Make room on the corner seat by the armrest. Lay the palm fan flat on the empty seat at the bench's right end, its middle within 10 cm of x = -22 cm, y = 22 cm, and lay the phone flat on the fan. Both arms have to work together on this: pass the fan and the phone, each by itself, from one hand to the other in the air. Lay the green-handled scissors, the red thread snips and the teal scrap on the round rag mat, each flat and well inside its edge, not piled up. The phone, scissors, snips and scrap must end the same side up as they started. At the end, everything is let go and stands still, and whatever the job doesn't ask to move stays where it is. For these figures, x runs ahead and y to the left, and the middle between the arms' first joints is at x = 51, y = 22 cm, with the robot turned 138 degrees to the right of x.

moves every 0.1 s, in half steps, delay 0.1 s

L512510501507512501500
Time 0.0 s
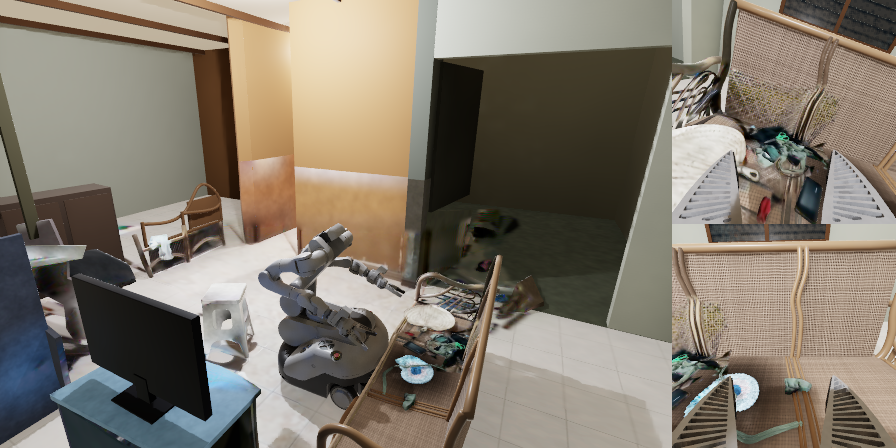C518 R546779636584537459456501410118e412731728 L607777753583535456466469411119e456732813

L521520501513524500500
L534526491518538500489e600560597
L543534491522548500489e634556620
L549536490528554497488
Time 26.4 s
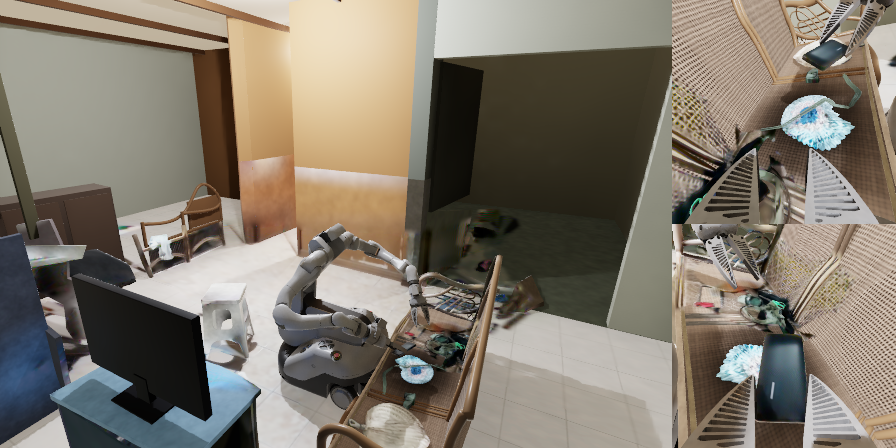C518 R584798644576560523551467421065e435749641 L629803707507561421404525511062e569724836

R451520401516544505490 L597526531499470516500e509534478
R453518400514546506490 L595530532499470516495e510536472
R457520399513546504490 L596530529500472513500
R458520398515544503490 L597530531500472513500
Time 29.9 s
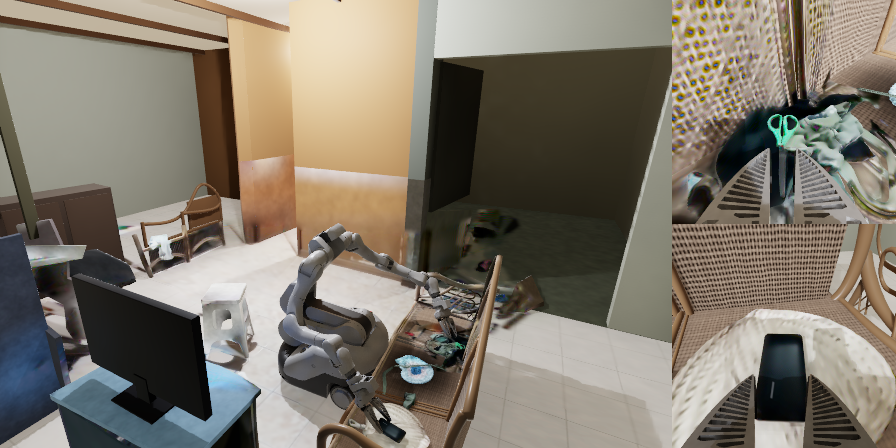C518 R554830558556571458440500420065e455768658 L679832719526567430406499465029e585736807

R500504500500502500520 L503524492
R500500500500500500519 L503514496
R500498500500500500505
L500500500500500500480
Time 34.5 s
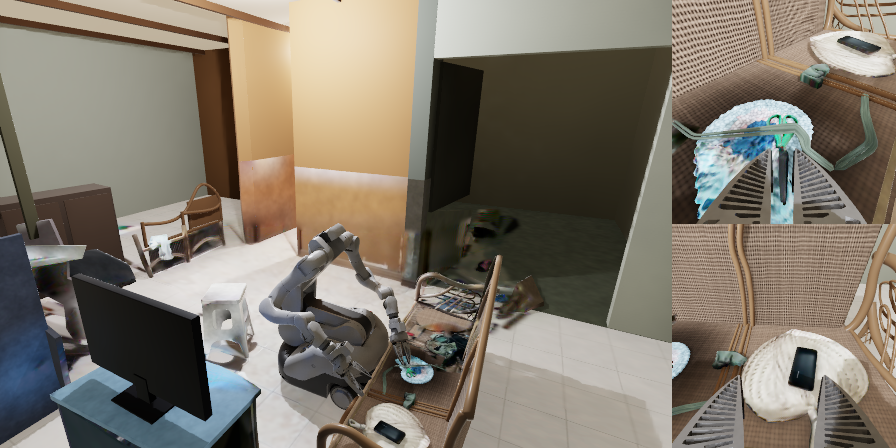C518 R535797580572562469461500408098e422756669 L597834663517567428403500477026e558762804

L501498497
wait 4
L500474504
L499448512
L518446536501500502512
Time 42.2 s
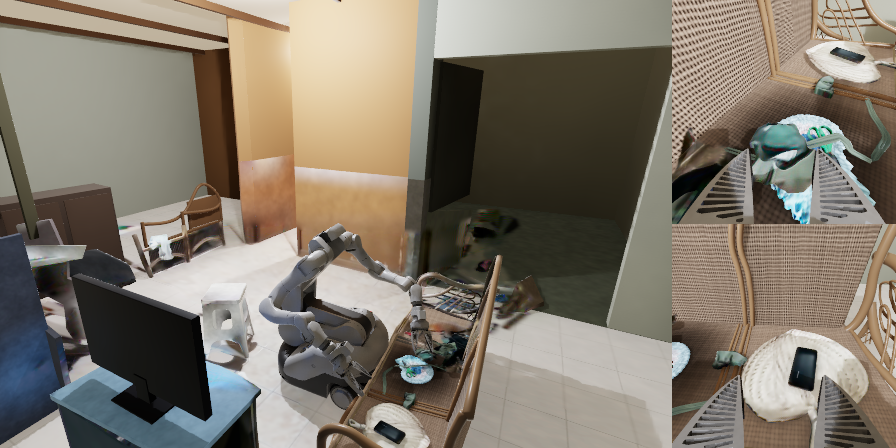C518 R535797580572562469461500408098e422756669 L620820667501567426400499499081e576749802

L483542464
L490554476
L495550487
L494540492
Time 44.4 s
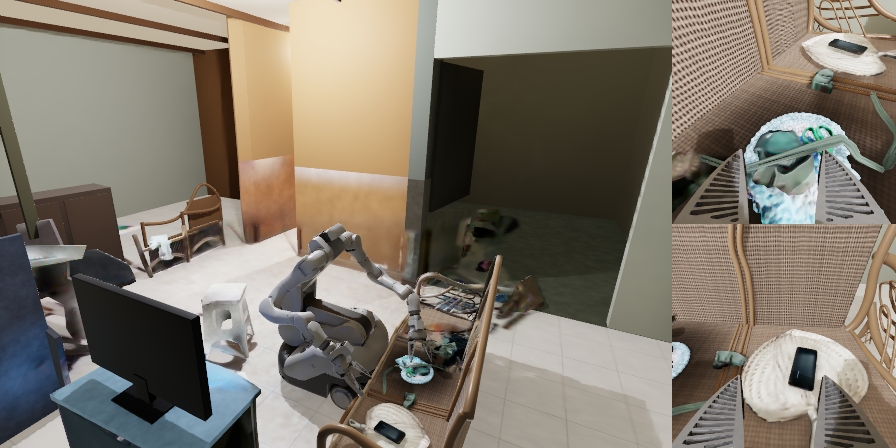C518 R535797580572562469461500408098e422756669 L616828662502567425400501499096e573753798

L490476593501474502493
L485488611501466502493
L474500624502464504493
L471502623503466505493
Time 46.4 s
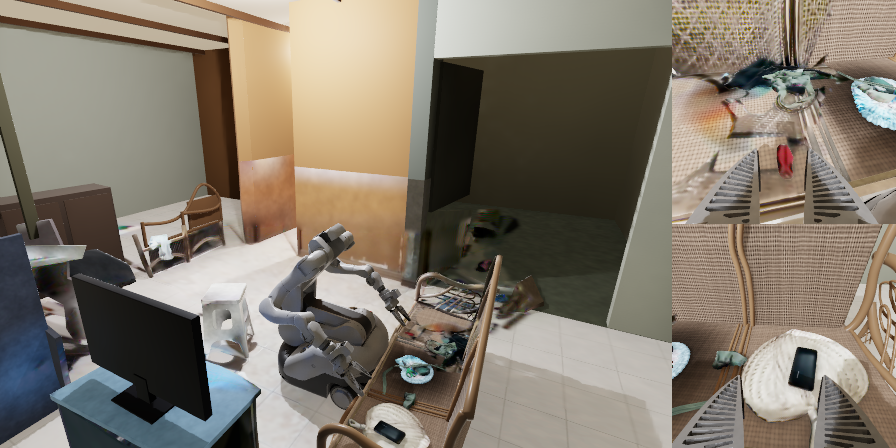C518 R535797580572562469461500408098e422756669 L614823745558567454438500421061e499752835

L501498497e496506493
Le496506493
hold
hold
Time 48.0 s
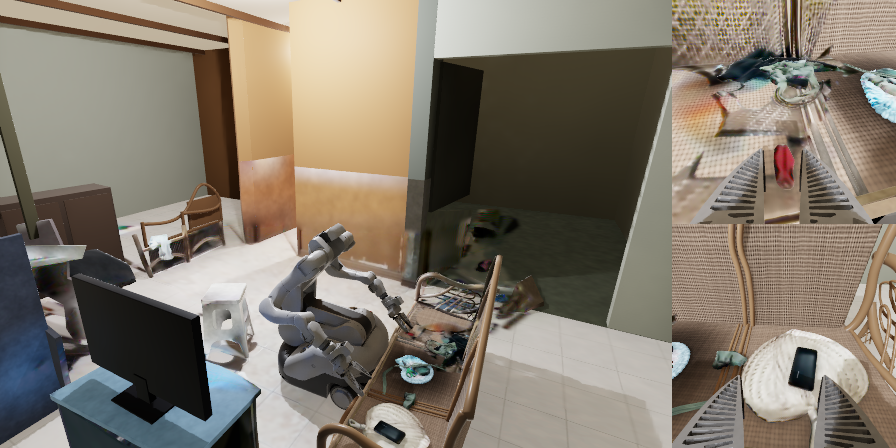C518 R535797580572562469461500408098e422756669 L618834742559567455439500421047e503758830

L505516497
L506516499
L504510500
hold
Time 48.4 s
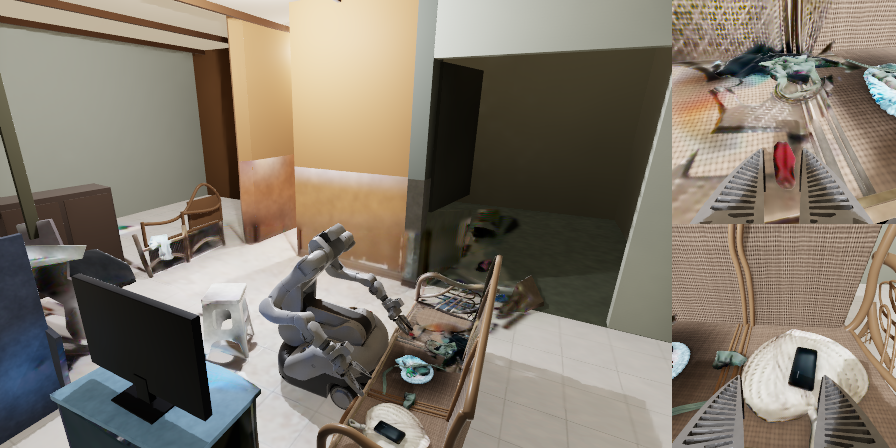C518 R535797580572562469461500408098e422756669 L619837741559567455439500421047e504758830

L502498499500500500495
L502498499500500500495
L500500500500500500490
L500500500500500500490
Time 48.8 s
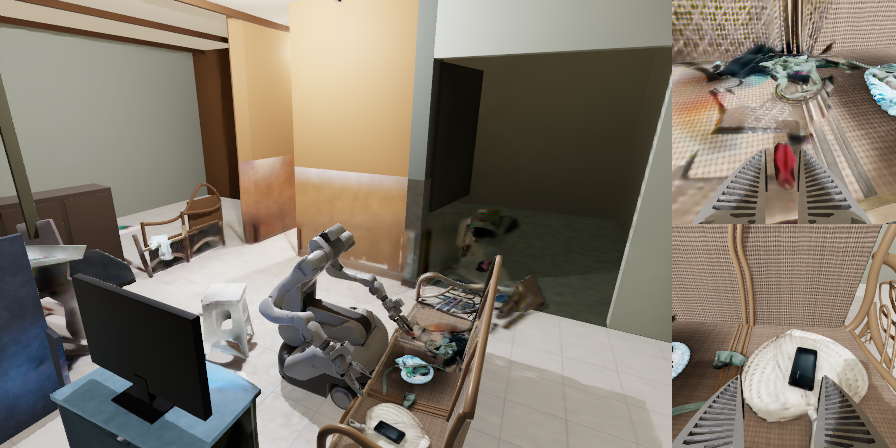C518 R535797580572562469461500408098e422756669 L619837741559567455439500421040e504758829

L500500500500500500490
L500500500500500500490
L500500500500500500490
L500500500500500500490
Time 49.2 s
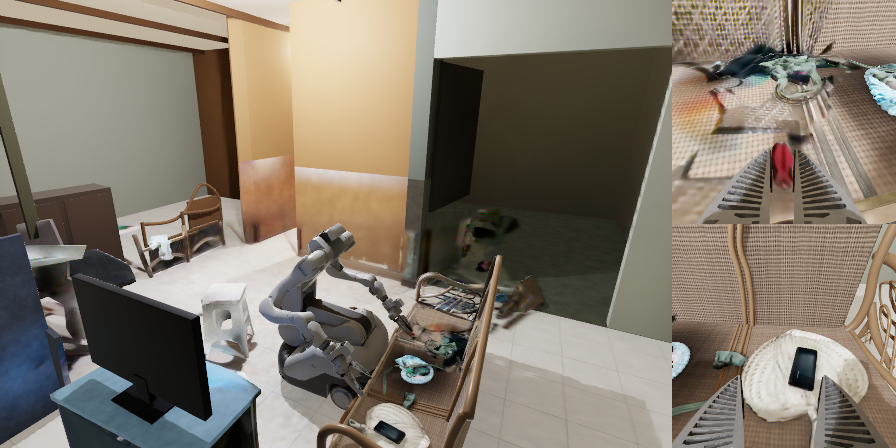C518 R535797580572562469461500408098e422756669 L619837741559567455439500421028e504758829

L500500500500500500495
L500500500500500500495
L500500500500500500495
L500500500500500500505
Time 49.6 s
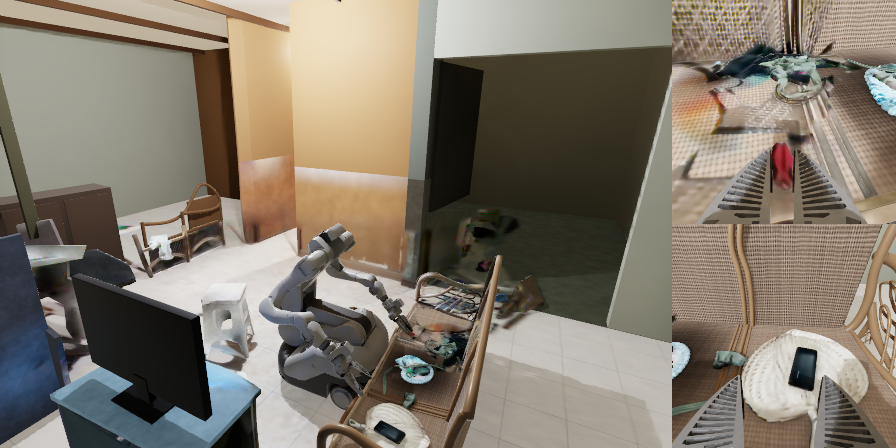C518 R535797580572562469461500408098e422756669 L619837741559567455439500421028e504758829

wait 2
L499470494
L499440489
L497424472
L493422456
L490436424
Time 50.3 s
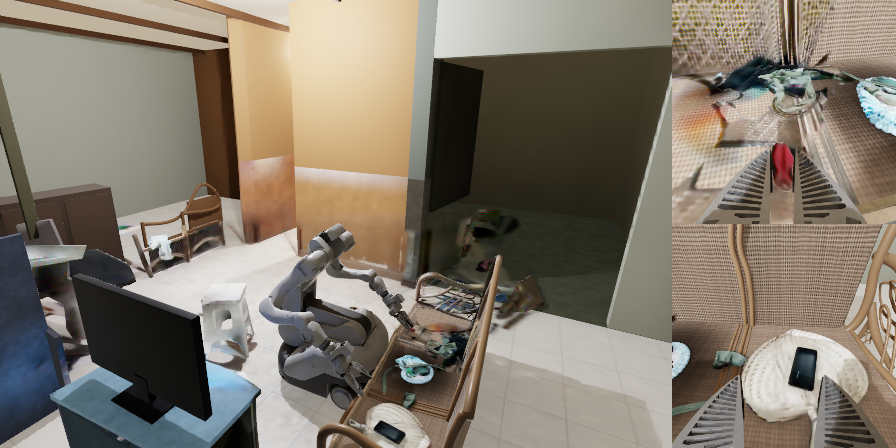C518 R535797580572562469461500408098e422756669 L619826737559567455439501421028e505760828

L489452404
L492470389499496498500
L494484379
L492492376
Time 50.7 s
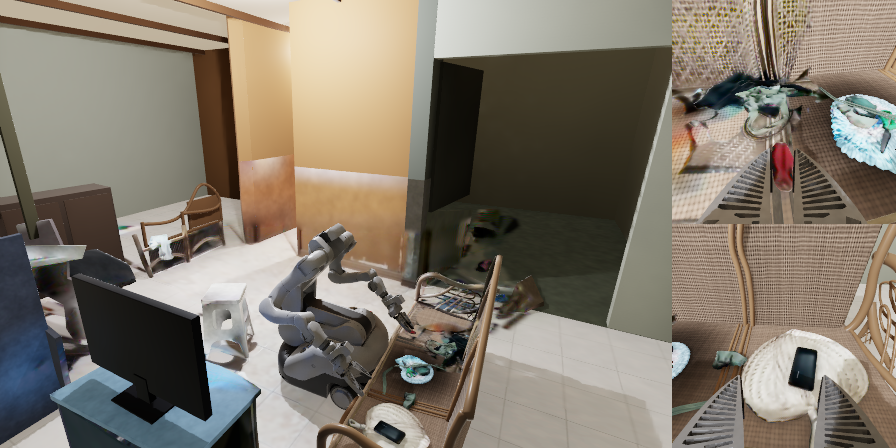C518 R535797580572562469461500408098e422756669 L615819717559567455440500420028e510768814

L492494376498496501500
L491496378
L490498381
L495510403
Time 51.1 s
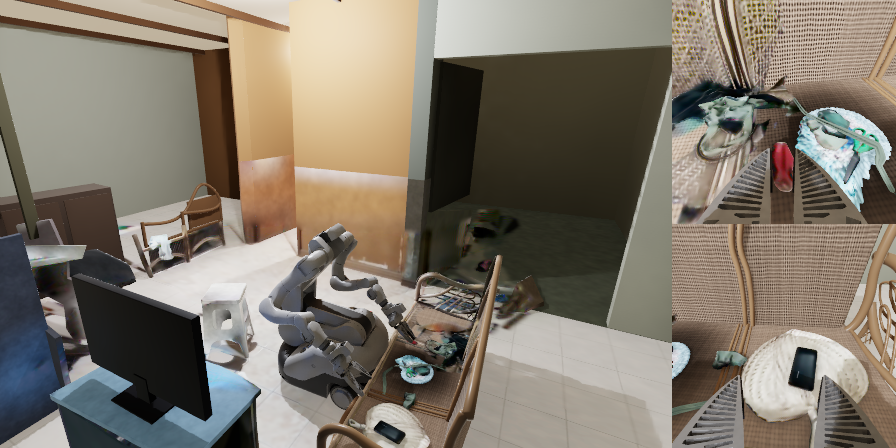C518 R535797580572562469461500408098e422756669 L611819692560567456441500419028e515773795

L497518420497498499500
L499538451
L500556469
L502552486
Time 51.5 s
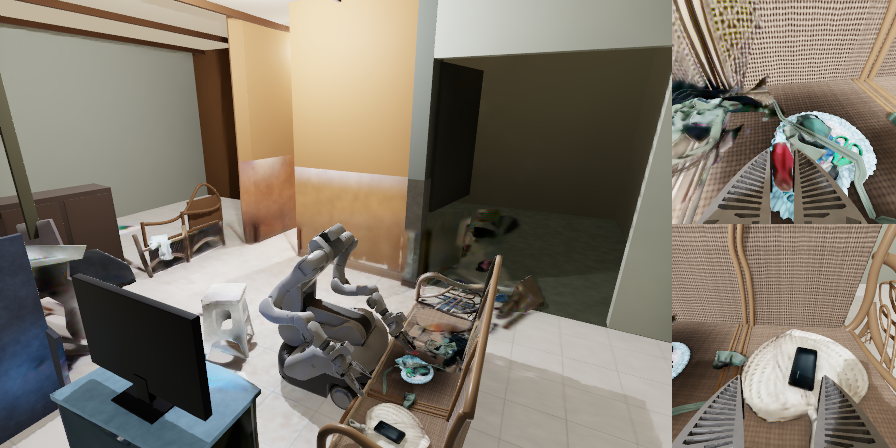C518 R535797580572562469461500408098e422756669 L610825678560567456442499419028e517774785

L501540493
L503530496
L502526499
L503514501500498500517
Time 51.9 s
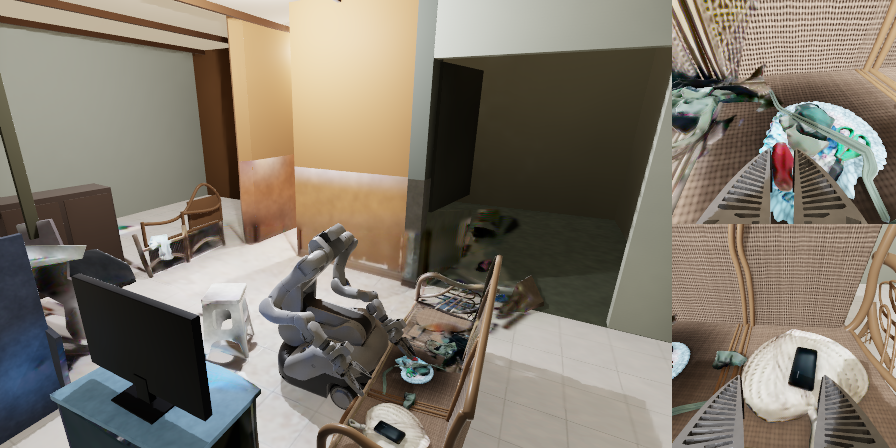C518 R535797580572562469461500408098e422756669 L610833676560567456442499419028e517774785

L503504501500498500517e511500503
L503500501500500500512e512500505
L504498500
hold
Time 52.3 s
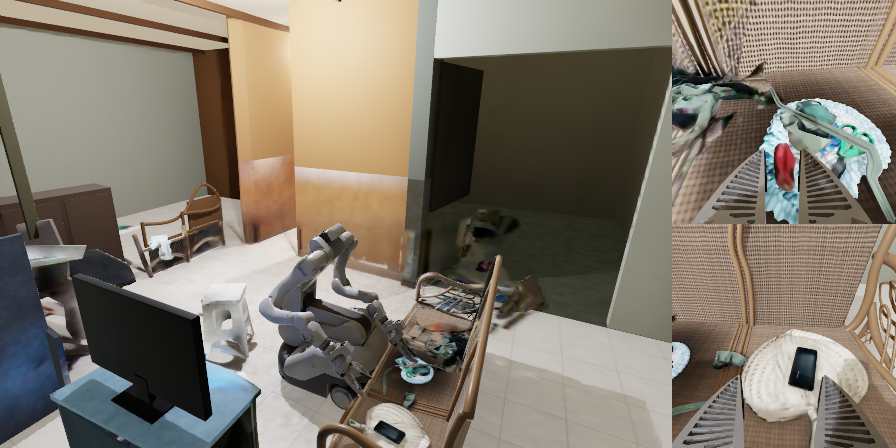C518 R535797580572562469461500408098e422756669 L610835676560567457442500419044e518774786

hold
hold
hold
hold
hold
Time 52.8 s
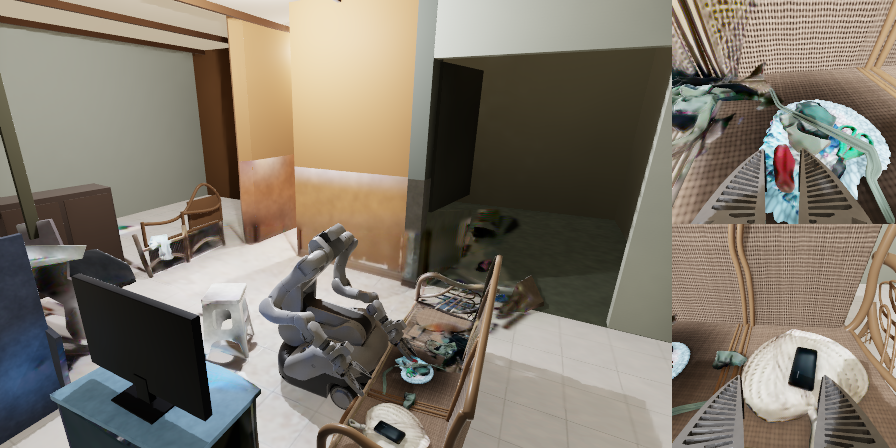C518 R535797580572562469461500408098e422756669 L610834676560567456442499419044e518774786

hold
L496476505
L491448509
L491436525499504498509
L490436541499508498509
L492438572499516498520
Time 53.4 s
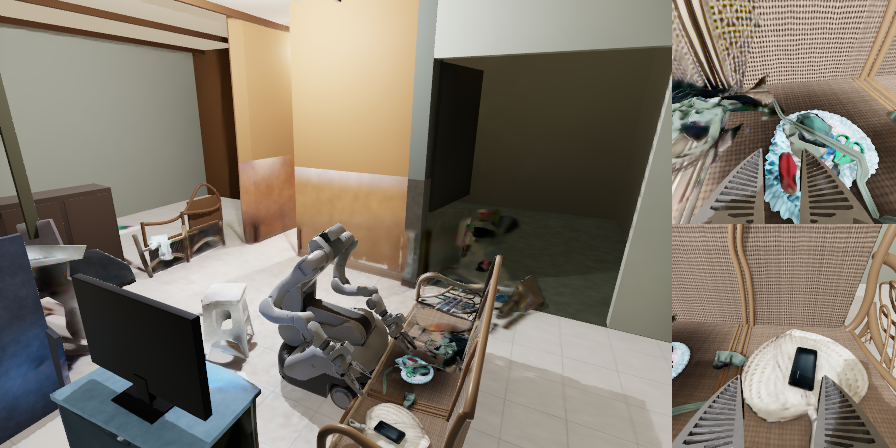C518 R535797580572562469461500408098e422756669 L610823680560566455440499420049e518774789

L494436589498522496517
L495438599498524496525
L492438598498524496518
L492444590500522496521
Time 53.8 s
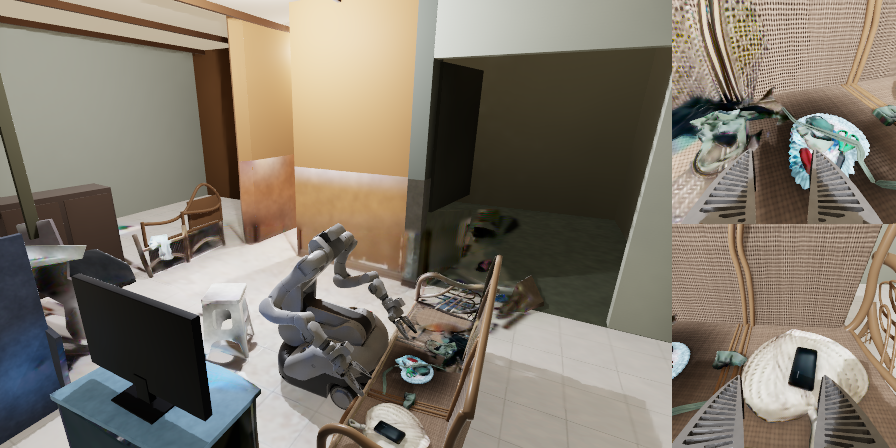C518 R535797580572562469461500408098e422756669 L610809697555563445430499429078e520770808

L489452578501520497514
L488466556499514498512
L490480537500510500507
L492492515500506500500e503478532
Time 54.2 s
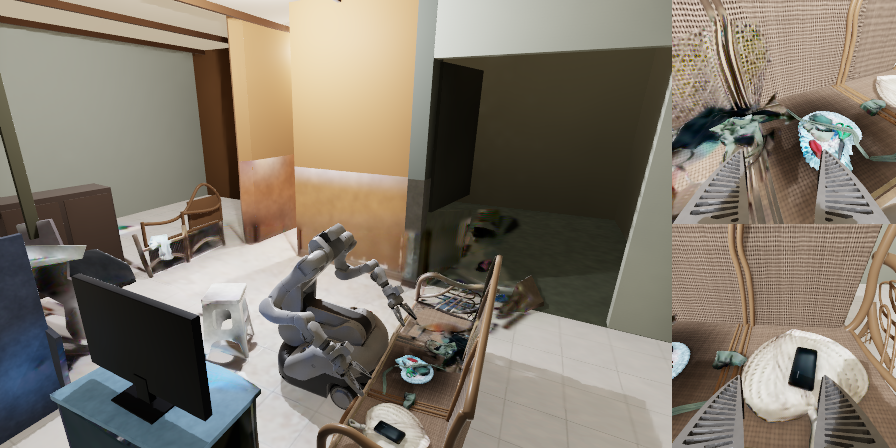C518 R535797580572562469461500408098e422756669 L610800712549562439422500437098e521763826

L495500503e505488518
hold
hold
hold
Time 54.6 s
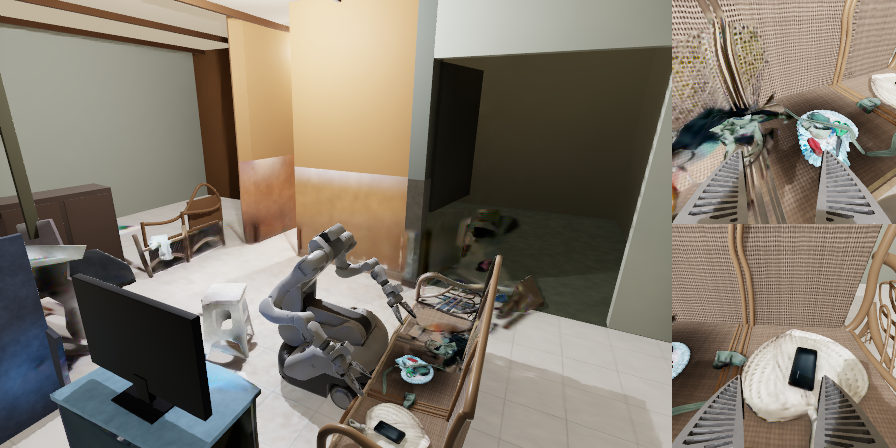C518 R535797580572562469461500408098e422756669 L609799713548562438421500439099e521760829

hold
hold
hold
hold
hold
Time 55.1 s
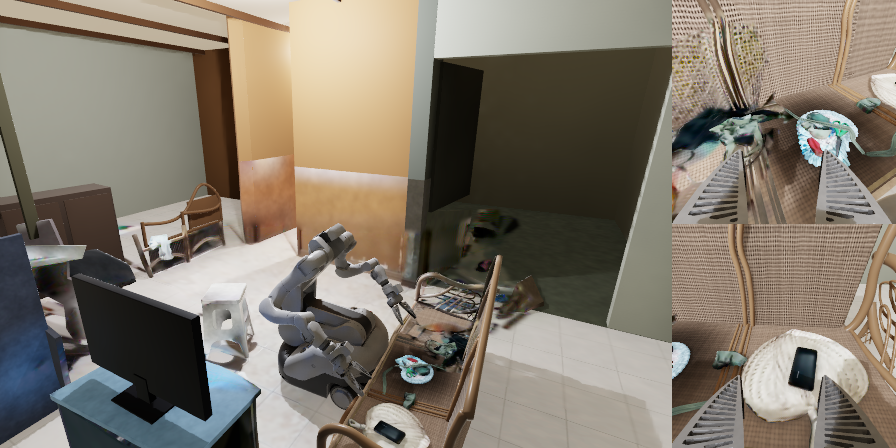C518 R535797580572562469461500408098e422756669 L609799713548562438421500439099e521760829

hold
hold
hold
hold
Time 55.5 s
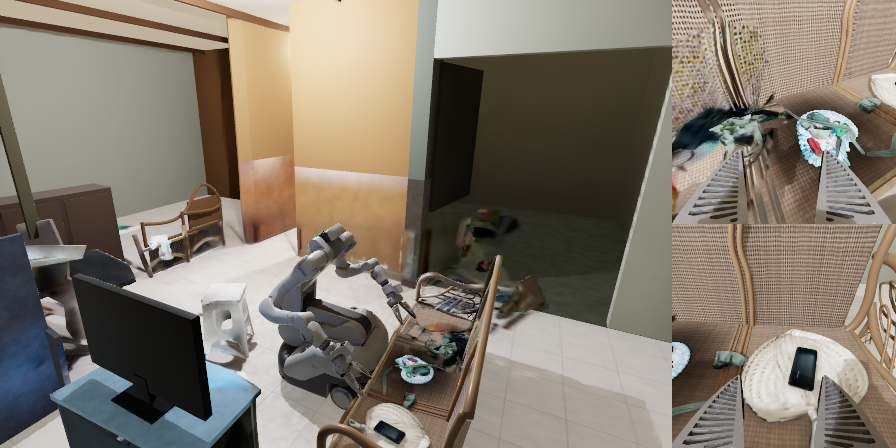C518 R535797580572562469461500408098e422756669 L609799713548562438421500439099e521760829

hold
hold
hold
hold
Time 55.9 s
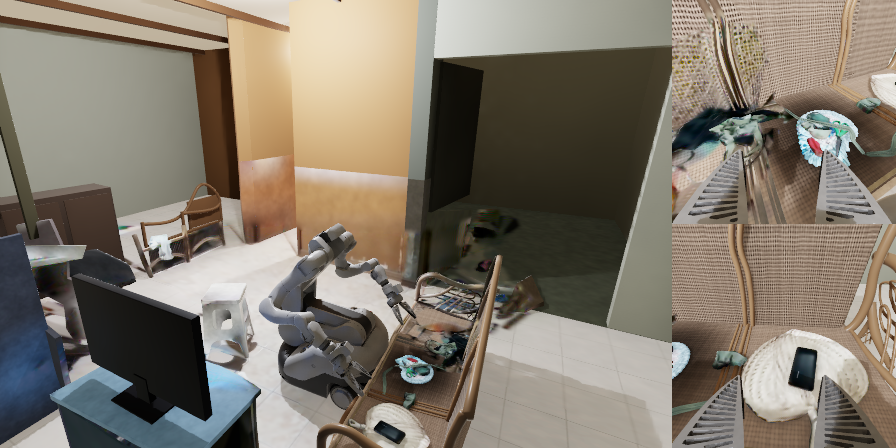C518 R535797580572562469461500408098e422756669 L609799713548562438421500439099e521760829

done
